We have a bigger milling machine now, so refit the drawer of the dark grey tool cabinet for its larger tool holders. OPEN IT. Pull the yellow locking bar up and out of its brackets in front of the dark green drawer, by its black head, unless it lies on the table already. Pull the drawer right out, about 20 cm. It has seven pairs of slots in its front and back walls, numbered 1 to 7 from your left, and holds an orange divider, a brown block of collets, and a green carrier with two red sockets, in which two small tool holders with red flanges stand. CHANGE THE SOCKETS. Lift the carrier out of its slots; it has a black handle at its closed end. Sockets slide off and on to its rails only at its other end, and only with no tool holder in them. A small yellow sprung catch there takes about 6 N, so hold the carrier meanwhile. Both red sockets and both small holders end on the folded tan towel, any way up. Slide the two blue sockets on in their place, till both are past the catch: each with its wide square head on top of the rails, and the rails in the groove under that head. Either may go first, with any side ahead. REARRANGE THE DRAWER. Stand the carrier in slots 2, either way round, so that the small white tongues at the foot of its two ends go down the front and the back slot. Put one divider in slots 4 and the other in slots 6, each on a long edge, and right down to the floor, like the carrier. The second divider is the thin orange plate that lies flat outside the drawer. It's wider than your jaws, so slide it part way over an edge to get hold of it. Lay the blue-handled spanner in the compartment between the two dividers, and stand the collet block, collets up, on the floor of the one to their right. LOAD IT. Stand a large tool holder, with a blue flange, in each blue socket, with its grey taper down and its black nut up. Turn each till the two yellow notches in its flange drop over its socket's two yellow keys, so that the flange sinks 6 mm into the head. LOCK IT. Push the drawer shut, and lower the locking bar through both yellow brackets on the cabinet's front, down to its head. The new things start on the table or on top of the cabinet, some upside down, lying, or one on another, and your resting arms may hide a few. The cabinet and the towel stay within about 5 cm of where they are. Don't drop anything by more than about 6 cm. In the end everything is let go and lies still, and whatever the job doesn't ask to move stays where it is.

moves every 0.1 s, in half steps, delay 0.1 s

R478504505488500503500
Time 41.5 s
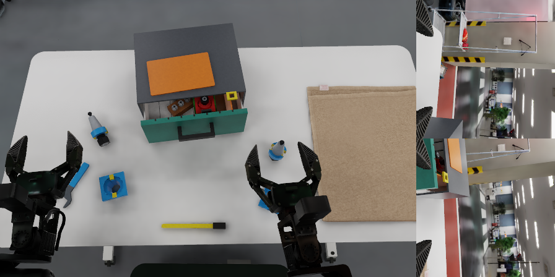C567 R532672326489504599599509511095e551655177 L403672332490504599599496510095e413654182

R457508510475500507500
R445496511471500508484e509512527
R449494511471500508484e509516541
R449498511470498504460
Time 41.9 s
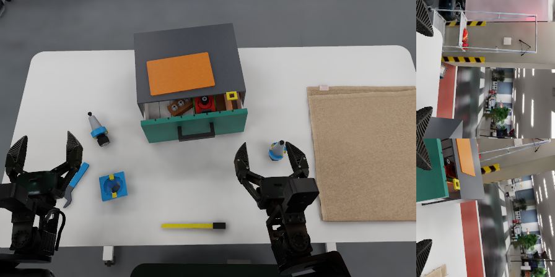C567 R523676327490526596599516506087e551657183 L403672332490504599599496510095e413654182

R451502510468500500460
R449504512467500498460e499522589
R447504515471496494474e505518604
R450508516472494489486
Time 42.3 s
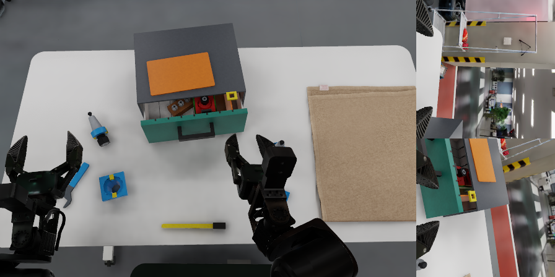C567 R515679328490547588599516503045e550660195 L403672332490504599599496510095e413654182

R447514515470492488494
R449512514474490487500
R460508517480492486500
R467510512483494490500
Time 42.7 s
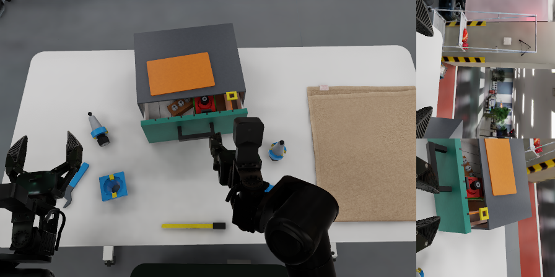C567 R505682330491564576600508505036e549661216 L403672332490504599599496510095e413654182

R481506508491496495500
R487506508493496495500
R484508504491494493500e507490539
R483504506491494495500e507488541
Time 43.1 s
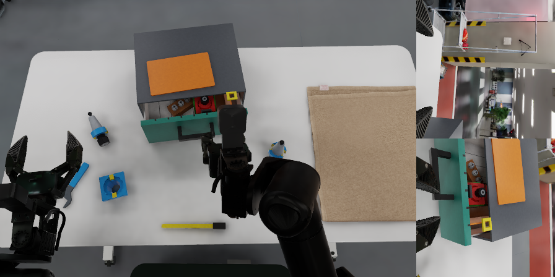C567 R500684331491571569600504509036e549659227 L403672332490504599599496510095e413654182

R489506505493496495500
R488506503493498495500
R484506502493496495500
R484504504493496495500e507486535
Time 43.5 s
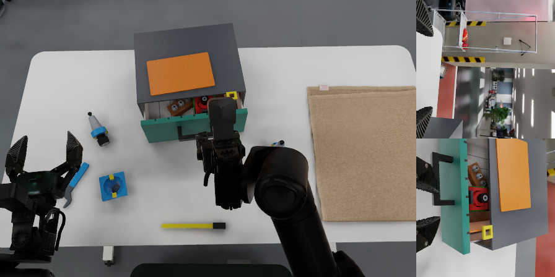C567 R498685332492575566599501510036e549657233 L403672332490504599599496510095e413654182

R490504503496498497500e518488530
R499502504
hold
hold
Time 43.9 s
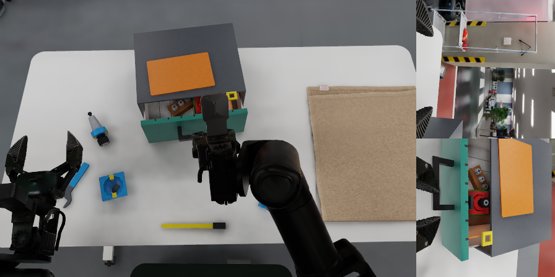C567 R496686332493576564599500512036e551655237 L403672332490504599599496510095e413654182

hold
R504518518
R504538534
R506544533e538484529
R499538526e536482532
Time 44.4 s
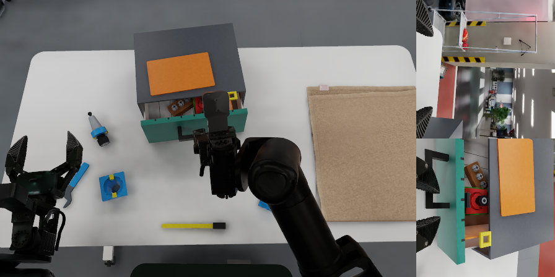C567 R496690336492576564599501511036e553655239 L403672332490504599599496510095e413654182

R500520516
R499508504
R500504498498498500465
R500502498498498500465
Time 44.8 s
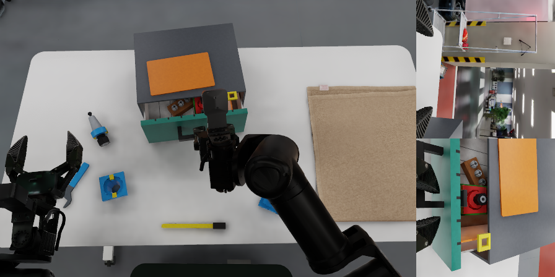C567 R496693339492576564599500512032e557653243 L403672332490504599599496510095e413654182

R502502498500500500473
R502504498500500500491
R502504498500500500490
R500504498500500500490
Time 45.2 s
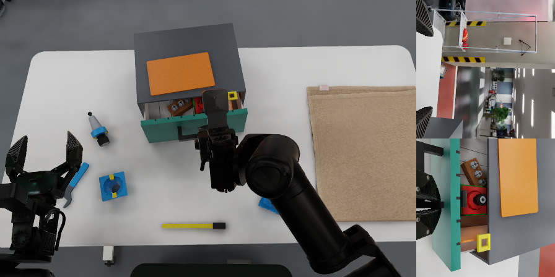C567 R496693339492576564599500512010e557653242 L403672332490504599599496510095e413654182

R503504479
R505502461
R509502440
R509504428e540512463
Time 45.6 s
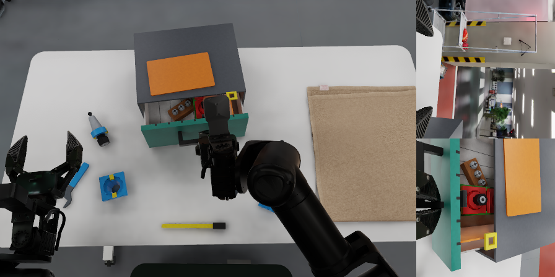C567 R497693335492576564599500512010e559654239 L403672332490504599599496510095e413654182

R507504443e541504475
R507502443
R508502433
R507504441
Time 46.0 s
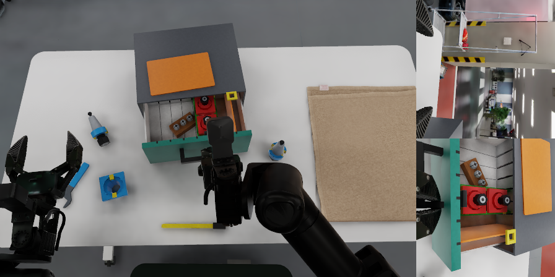C567 R499693321492576564599500512010e565656232 L403672332490504599599496510095e413654182

R506504449
R504504451
R504502455
R503504463e518500482
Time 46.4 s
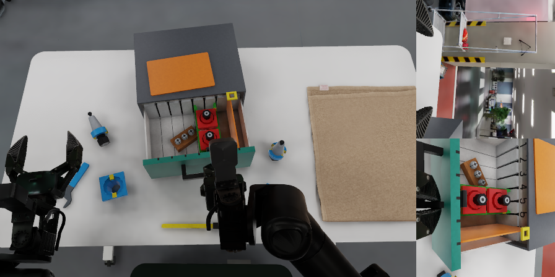C567 R500693312492576564599500512010e569658225 L403672332490504599599496510095e413654182

R502504469e514500486
R501504476
R501504478
R501504478
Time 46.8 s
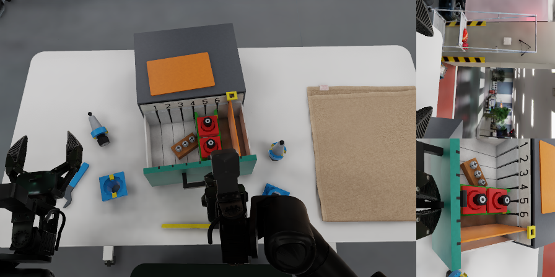C567 R500693308492576565599500512010e571658222 L403672332490504599599496510095e413654182

R501504480
R501504480
R502504482
R500504486
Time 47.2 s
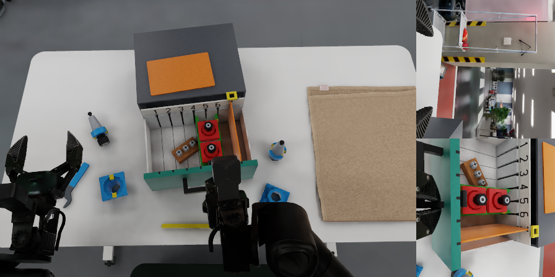C567 R501693305492576565599501512010e572658220 L403672332490504599599496510095e413654182

R499504492
R499504494
R499504494
R499504494
R499504494
R499504496
R499502496
R499502496
R499504496
R498502498
R498502498
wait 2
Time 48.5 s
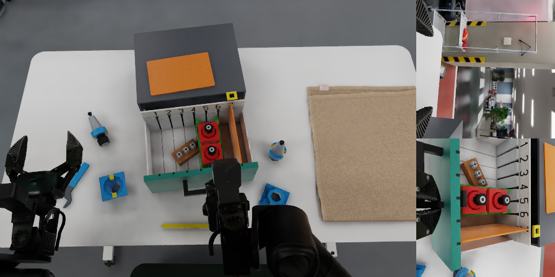C567 R501693304492576565599500512010e572658219 L403672332490504599599496510095e413654182

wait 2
R500502498498498500525
R500502498498498500525
R498502500500500500522
R498500500500500500511
hold
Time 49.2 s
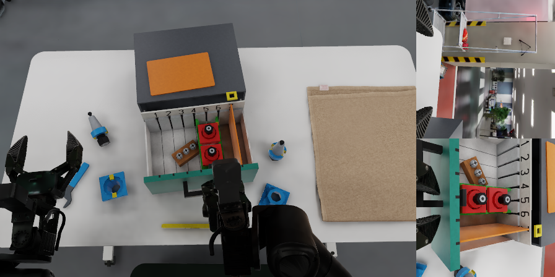C567 R501694304493576564599500512033e572658219 L403672332490504599599496510095e413654182

hold
hold
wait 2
R502476482
R503454463
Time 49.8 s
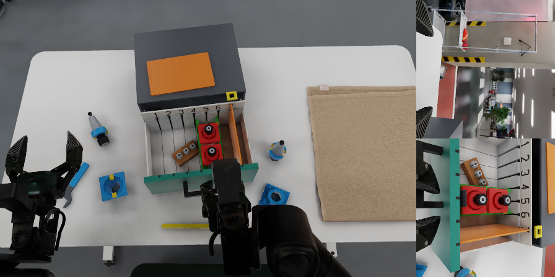C567 R501692302492577563599500512035e571659217 L403672332490504599599496510095e413654182

R504442455
R507438457
R504444499503490506500
R507456537500480512500
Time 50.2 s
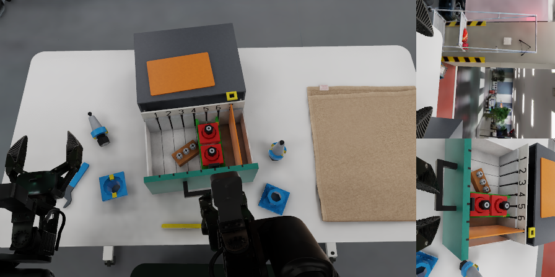C567 R499682293486578562598502518035e567659216 L403672332490504599599496510095e413654182

R520466578499480506505
R517476585494482503505e560462619
R514482581494484501500e567452614
R513492571493486493500
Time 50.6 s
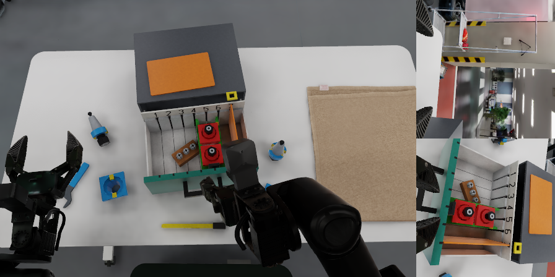C567 R500678304474579556594508533038e570656228 L403672332490504599599496510095e413654182

R501500554489488489500
R498504547488490487500e515446589
R498500534493494493500e525450567
R502500530495498491500
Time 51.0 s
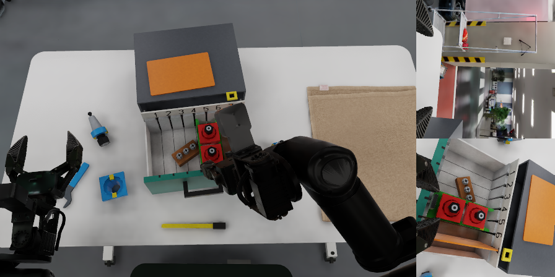C567 R500678314474585546591506542039e575646247 L403672332490504599599496510095e413654182

R495502523495498491500
R491500523495498493500e504460548
R495500521495498493500e514454547
R499498522497498490500
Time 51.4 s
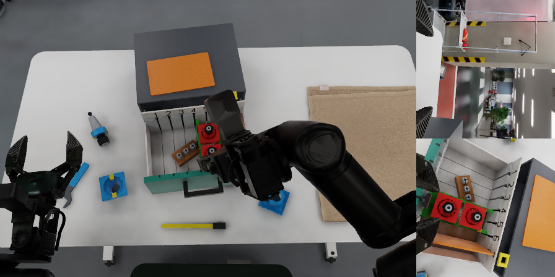C567 R498680316477588541590504544039e576640254 L403672332490504599599496510095e413654182

R495498521497496492500
R494498519497498492500e501460536
R498496516e507468525
R504496514
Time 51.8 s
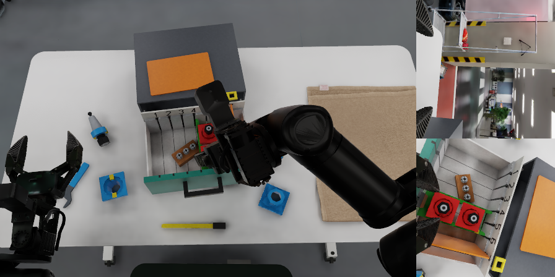C567 R497680319481591537589500546039e575634261 L403672332490504599599496510095e413654182

R503498508
R503496508
R503496508
R503496508
R501496506
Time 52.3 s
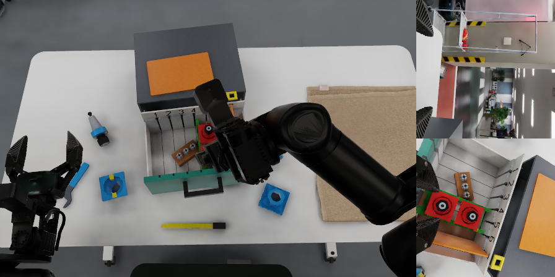C567 R497680319481591537589500546039e576632262 L403672332490504599599496510095e413654182

R501496504
R500496502
hold
hold
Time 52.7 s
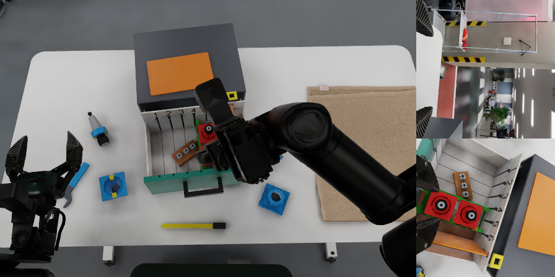C567 R497680319481591538589500546039e576633262 L403672332490504599599496510095e413654182

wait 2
R499526504
R495554507
R496562502
R496552501e502498500
R498528498e507492505
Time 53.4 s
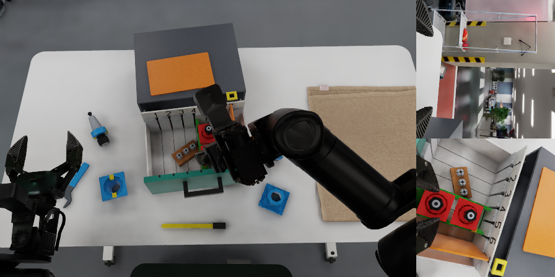C567 R496688321481590538589500545039e575634261 L403672332490504599599496510095e413654182

R502510500
R500502500498500500461
R500502500498500500461
R500502498498500500469
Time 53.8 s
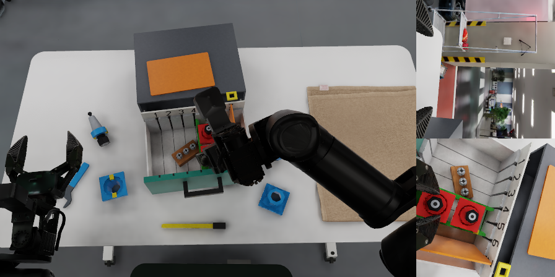C567 R496690321481591537589500545022e576633261 L403672332490504599599496510095e413654182

R500502498500498500478
R498502498500498500478
R500502498500500500478
R500476498
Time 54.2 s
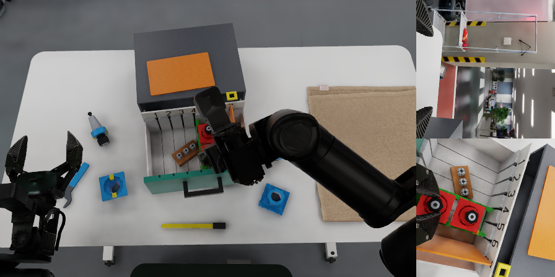C567 R496690321481591537589500546023e576633262 L403672332490504599599496510095e413654182

R500448498
R499412504
R499394506
R514408512510510501490e533446524
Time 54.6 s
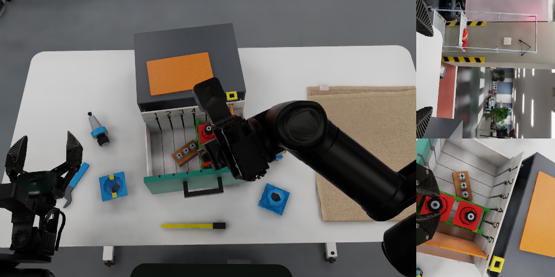C567 R496679320481591536589500545023e577630264 L403672332490504599599496510095e413654182

R530428516518522500490e547458508
R562442512522528495490
R574444509522528497490
R578460514522526499490
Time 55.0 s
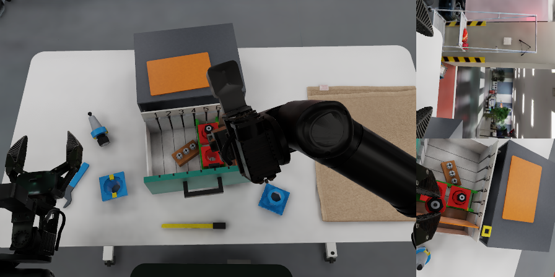C567 R507663324491586551596494527023e587622264 L403672332490504599599496510095e413654182

R572476513520520499490
R564488508514518500490e555476471
R566496512516518500490e553472471
R568504516518518498490
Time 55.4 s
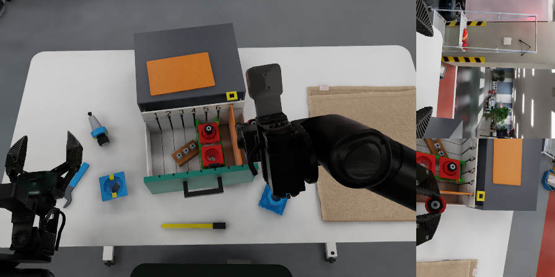C567 R520660326499579561599492513023e598618258 L403672332490504599599496510095e413654182

R568514512516518498490
R564522512514518500490
R564526514514518500490
R564528514514518500490e530498464
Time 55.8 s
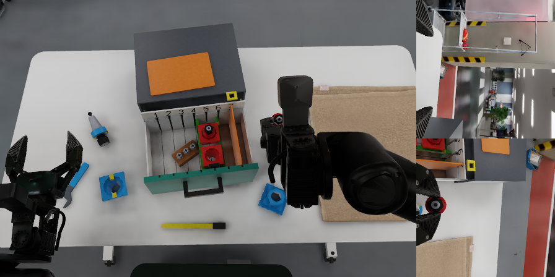C567 R534663330508571570599490499023e605617251 L403672332490504599599496510095e413654182

R539520507508510499490e520492479
R539524507508508499490
R551526518514514500490
R567538516514518498490
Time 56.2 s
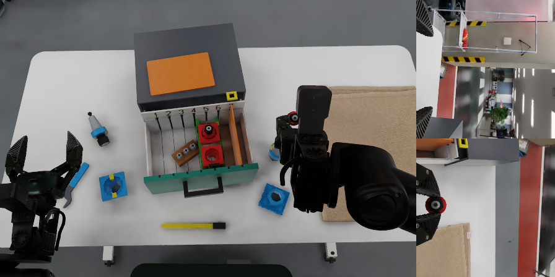C567 R544667333515565574599490488023e609617245 L403672332490504599599496510095e413654182

R537528507506510499490
R540526511506510499490
R549528520512512500490
R565542518514516498490
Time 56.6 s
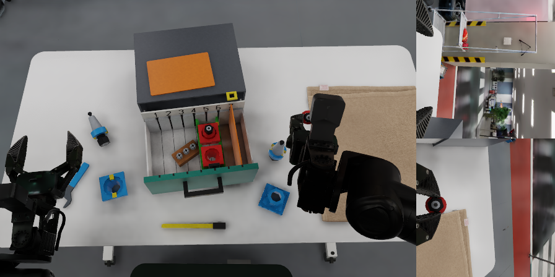C567 R555673337523558578597492478023e611620241 L403672332490504599599496510095e413654182

R539530509508510499490
R538530511508510499490
R549530522514514500490
R561546518514518498490
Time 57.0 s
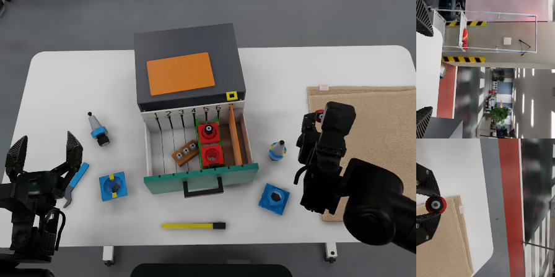C567 R565679340531551580595494468023e611623238 L403672332490504599599496510095e413654182

R537530509508510499490
R534530512510512499490
R547532522518518498490e474544489
R550546516514518498490e468548488
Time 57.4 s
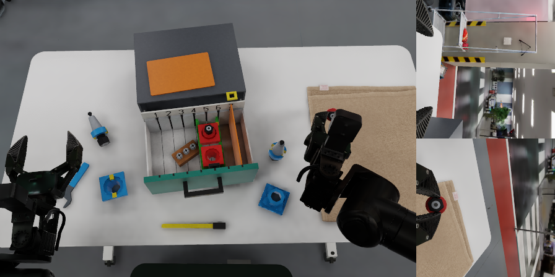C567 R573686344540543581591496458023e607628237 L403672332490504599599496510095e413654182

R544544513514518498490
R534532514516516498490
R523532507512514498490
R514518502506508499490
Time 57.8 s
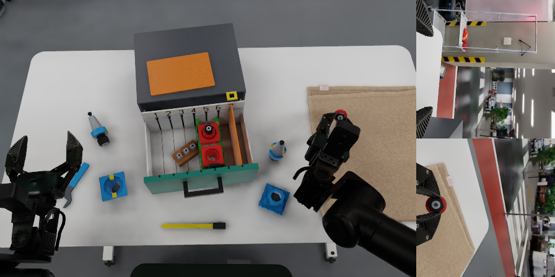C567 R579692346548536580586499449023e602636236 L403672332490504599599496510095e413654182

R504516501
R502514502
R500518500
R500510502
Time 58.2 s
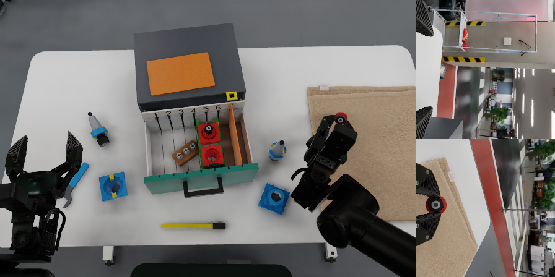C567 R581697346550535579585500447023e598639235 L403672332490504599599496510095e413654182

R498508502e491512491
R498510502e489514489
R502514498
R502514500
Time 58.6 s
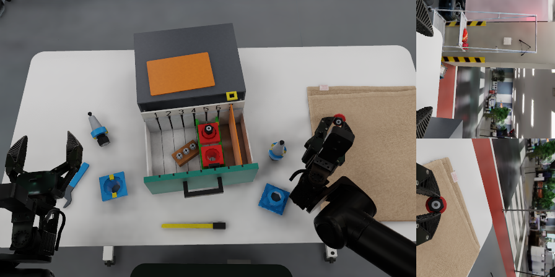C567 R581699346550535579585500447023e597641234 L403672332490504599599496510095e413654182

R500506502
hold
hold
hold
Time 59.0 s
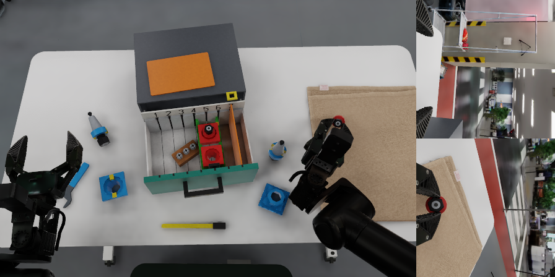C567 R581700346550534580585500447023e596641234 L403672332490504599599496510095e413654182

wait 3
R500500500500500500524
R500500500500500500524
R500500500500500500522
R500502500500500500510
hold
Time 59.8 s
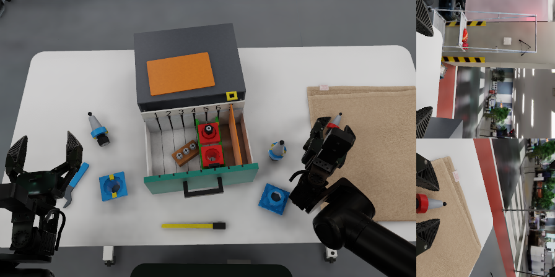C567 R581700346550534580585500447045e596641234 L403672332490504599599496510095e413654182

hold
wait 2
R495480491
R490458483
R486448482
